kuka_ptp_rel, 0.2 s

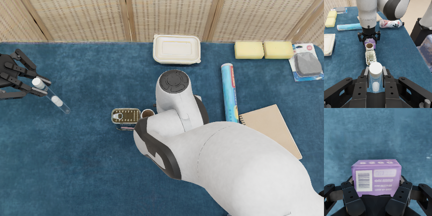R joints 29 30 -1 -119 -1 149 68, 518 22 37, 1 -1 -100, -99 -11 -1, 65. L joints 8 7 26 -115 -42 88 91, 477 356 308, 0 -76 -65, -100 0 0, 21. Camera 253 21 862, 36 4 -93, 15 -99 1

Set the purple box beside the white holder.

R: PTP_REL {A1 -0.02, A2 0.70, A3 0.17, A4 0.32, A5 0.10, A6 0.30, A7 0.28}
R: GRIP(65.0)
L: GRIP(0.2)
